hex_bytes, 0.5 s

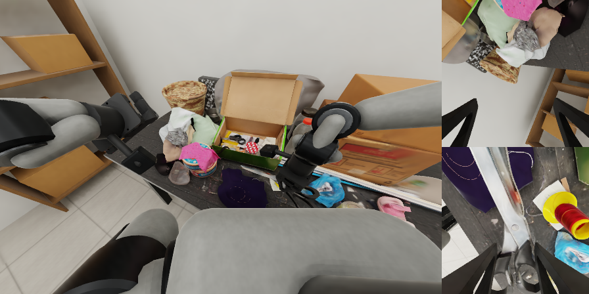R 205 366 192, -1 100 -1, 69 1 72, 44. L -206 185 262, 0 61 79, -82 45 -35, 89. Base. Camera 508, -1 71 70, 100 1 0

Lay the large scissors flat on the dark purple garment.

B0767B87C81780359EFFF804801802801809803028800800800
